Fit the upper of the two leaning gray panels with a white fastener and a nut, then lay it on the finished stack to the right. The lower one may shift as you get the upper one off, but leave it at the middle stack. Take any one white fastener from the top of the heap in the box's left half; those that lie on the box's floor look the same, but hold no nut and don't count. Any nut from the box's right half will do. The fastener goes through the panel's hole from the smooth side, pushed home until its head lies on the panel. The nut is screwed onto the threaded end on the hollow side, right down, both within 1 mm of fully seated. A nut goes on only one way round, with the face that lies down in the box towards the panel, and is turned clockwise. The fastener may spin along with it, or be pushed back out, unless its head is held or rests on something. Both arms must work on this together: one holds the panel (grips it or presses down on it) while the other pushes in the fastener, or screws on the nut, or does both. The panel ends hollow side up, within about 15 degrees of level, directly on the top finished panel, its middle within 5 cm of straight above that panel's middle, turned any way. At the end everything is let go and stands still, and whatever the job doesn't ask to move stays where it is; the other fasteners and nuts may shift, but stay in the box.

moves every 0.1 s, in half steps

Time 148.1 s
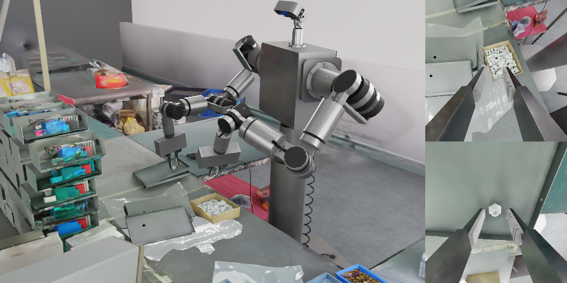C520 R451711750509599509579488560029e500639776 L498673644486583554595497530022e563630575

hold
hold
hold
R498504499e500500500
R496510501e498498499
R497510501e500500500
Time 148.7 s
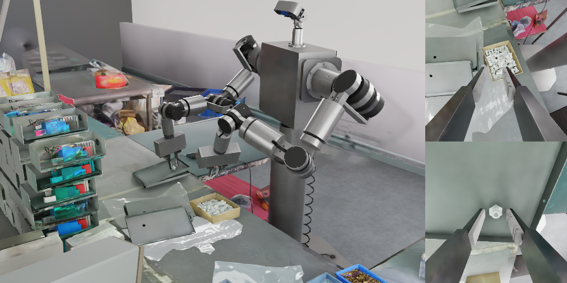C520 R451712750510599509579487559029e499638776 L498673644486583554595497530022e563630575

R497506501e500500500
hold
hold
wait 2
R500500500500500500495
R502500501500500500495
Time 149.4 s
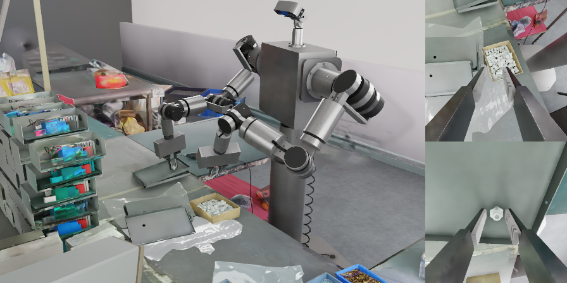C520 R451712750509599509579487559025e499638775 L498673644486583554595497530022e563630575

R500500500500500500495
R500500500500500500495
R500500500500500500495
R500500500500500500495
R500498500500500500495
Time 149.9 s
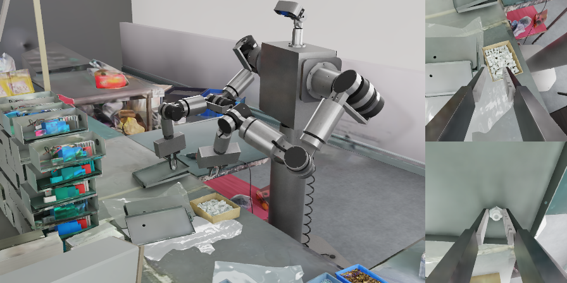C520 R451712750509599509579487559019e499638775 L498673644486583554595497530022e563630575

R502500501500500500495
R500500500500500500495
R500500500505548504507
R500500500509594510500
R501500498509602510500
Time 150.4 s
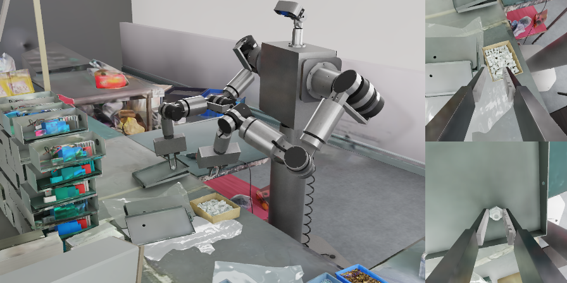C520 R451712750509599509596489526019e500639775 L498673644486583554595497530022e563630575

R500500500510602508500
R500500500510602508500
R500498500509602510500
R500502500505556504500e496502511
R502504501500508500500e489500517
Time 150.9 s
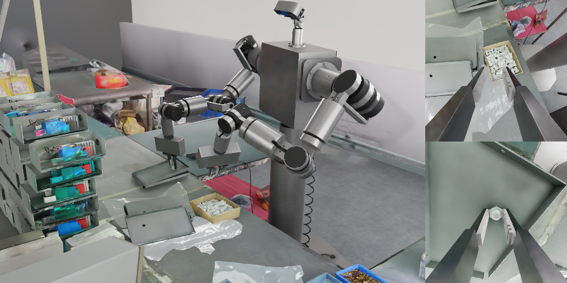C520 R451712750509599509582498443019e500638774 L498673644486583554595497530022e563630575

R502502501505546504500
R500502500510594508500
R500502500504556506500
R500502500500508500500
R500502500505546504500
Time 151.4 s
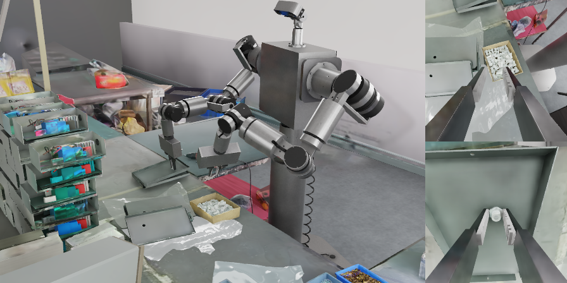C520 R451713750509599509545504411019e500639774 L498673644486583554595497530022e563630575

R500500500509594510500
R501500498509602510500e498500506
R501500498510602508500e495500509
R501500503505554504500
R501500503500508500500
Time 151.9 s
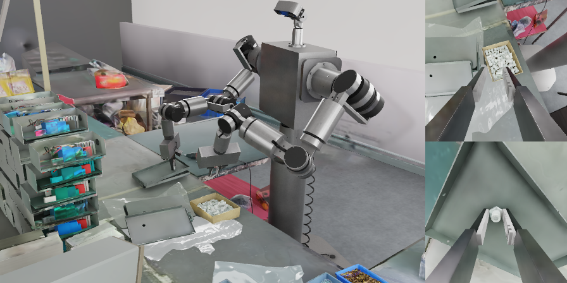C520 R451713750509599509473511404019e500638774 L498673644486583554595497530022e563630575

hold
hold
hold
hold
R501500498505548504500
R500500500510594508500
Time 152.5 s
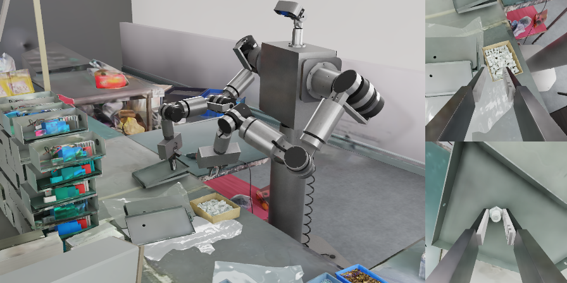C520 R451713750509599509447513416019e500639774 L498673644486583554595497530022e563630575

R500500500509600510500
R500500500509602510500
R500500500509602510500
R500500500509602510500
R501496498505554504500e493498508
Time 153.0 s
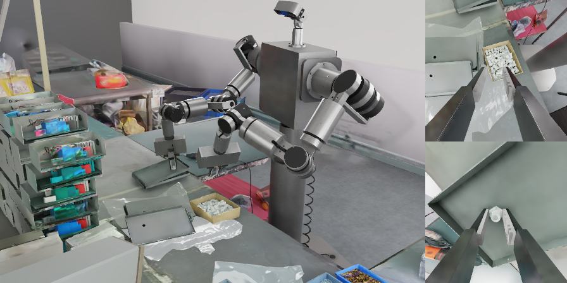C520 R451713750509599509401509494019e502639772 L498673644486583554595497530022e563630575

R499490497500508500500e488498515
R499494502
hold
hold
hold
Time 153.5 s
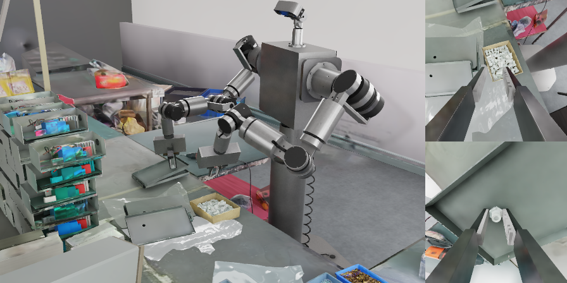C520 R450712749509599509400509496019e501638773 L498673644486583554595497530022e563630575

R500504500500500500490
R500504500
R500504500
hold
R500500500500500500514
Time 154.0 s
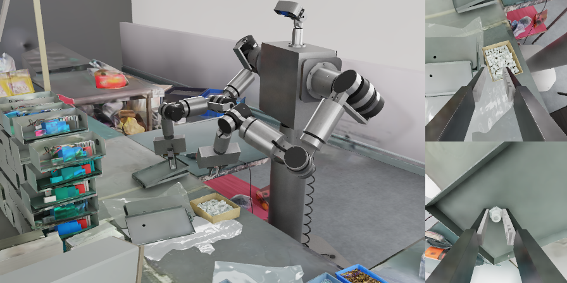C520 R451712750509599509400509496023e501639773 L498673644486583554595497530022e563630575

R500500500500500500511e495500509
Re495498509
hold
hold
hold
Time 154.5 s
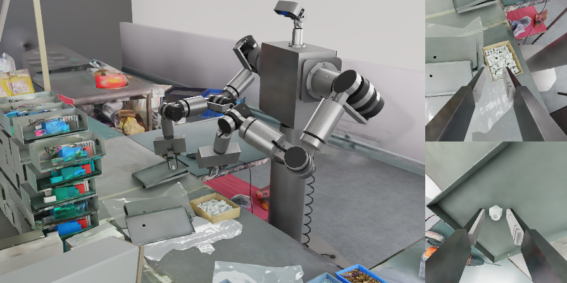C520 R451712750509599509400509497029e500638774 L498673644486583554595497530022e563630575

hold
hold
hold
hold
R496474499e494494498
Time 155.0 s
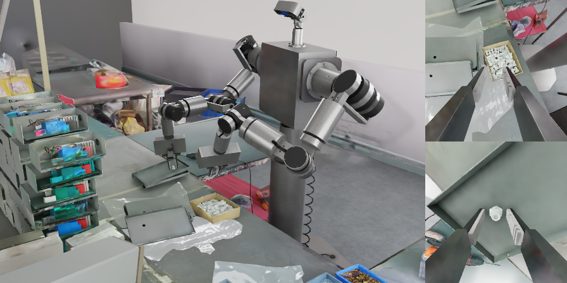C520 R451712750509599509401509496029e500638774 L498673644486583554595497530022e563630575

R493424495e487484495
R494416493e486482493
R497460497e493490495
R500492500
hold
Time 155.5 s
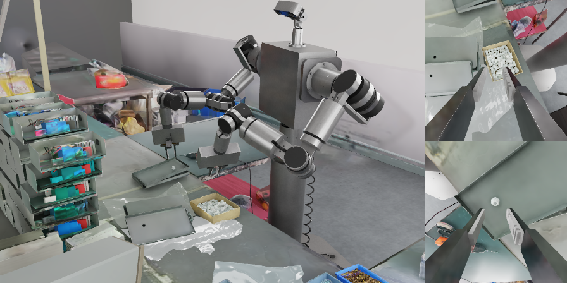C520 R449700749509599509400509497029e498636774 L498673644486583554595497530022e563630575

hold
hold
hold
hold
hold
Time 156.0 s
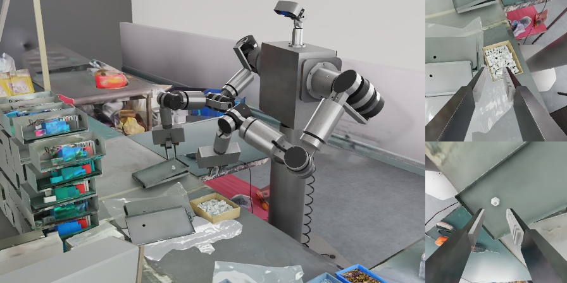C520 R449700749509599509400509497029e498636774 L498673644486583554595497530022e563630575

hold
hold
hold
hold
hold
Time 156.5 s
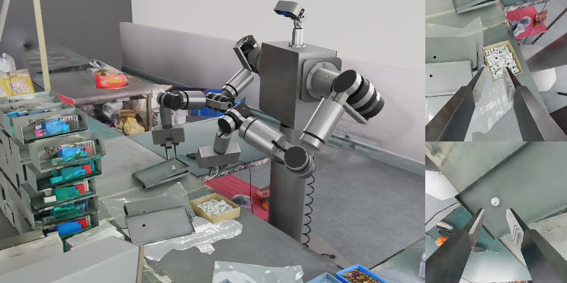C520 R449700749509599509400509497029e498636774 L498673644486583554595497530022e563630575

done
